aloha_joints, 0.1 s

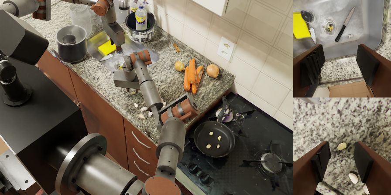R joints -30 109 35 -43 32 78 26, 442 117 167, 23 18 -96, 61 -79 0, 35. L joints -146 -53 159 -93 -62 86 -51, 541 342 235, 6 -1 -100, -22 -98 0, 46. Camera -138 -552 1285, 42 42 -80, 71 -71 0
[-2.547, -0.919, 2.783, -1.625, -1.078, 1.505, -0.885, 0.64, -0.517, 1.906, 0.612, -0.752, 0.561, 1.368, 0.445, 0.48]

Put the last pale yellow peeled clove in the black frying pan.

[-2.547, -0.919, 2.783, -1.625, -1.078, 1.505, -0.885, 0.64, -0.522, 1.916, 0.617, -0.712, 0.554, 1.332, 0.426, 0.47]
